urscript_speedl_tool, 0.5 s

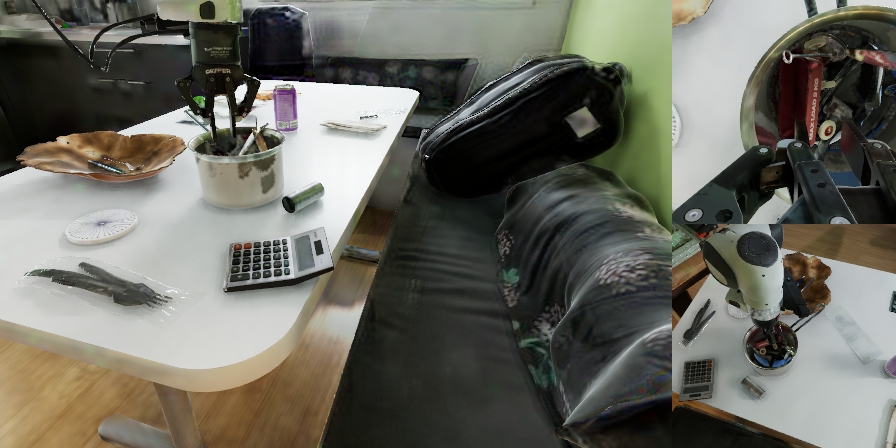R -199 199 671, -5 100 -2, 91 5 40, 31. Camera 323, 0 50 87, 100 0 0

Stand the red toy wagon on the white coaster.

speedl(in_tool([-0.001, 0.000, 0.075, -0.01, 0.00, 0.00]), a=5)
rq_move(168)
